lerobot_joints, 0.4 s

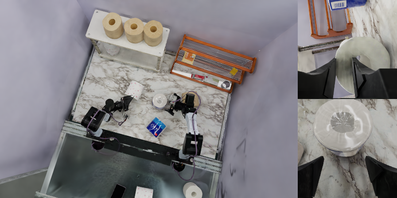R joints 8 103 62 -24 -58 -60, 346 -125 77, 10 87 -48, 99 -13 -2, 89. L joints -11 102 14 74 48 105, 327 137 88, 49 -86 -16, -1 18 -98, 30. Camera 98 -43 1522, 17 4 -98, 25 -97 0
{"right_j1.pos": 7.9, "right_j2.pos": 102.5, "right_j3.pos": 61.6, "right_j4.pos": -23.6, "right_j5.pos": -57.6, "right_j6.pos": -60.2, "right_grip.pos": 99, "left_j1.pos": -11.0, "left_j2.pos": 102.1, "left_j3.pos": 14.3, "left_j4.pos": 74.2, "left_j5.pos": 48.2, "left_j6.pos": 104.7, "left_grip.pos": 34}

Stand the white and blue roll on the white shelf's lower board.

{"right_j1.pos": 7.9, "right_j2.pos": 102.5, "right_j3.pos": 61.6, "right_j4.pos": -23.6, "right_j5.pos": -57.6, "right_j6.pos": -60.2, "right_grip.pos": 100, "left_j1.pos": -11.0, "left_j2.pos": 78.8, "left_j3.pos": 19.4, "left_j4.pos": 48.1, "left_j5.pos": 48.4, "left_j6.pos": 104.7, "left_grip.pos": 0}
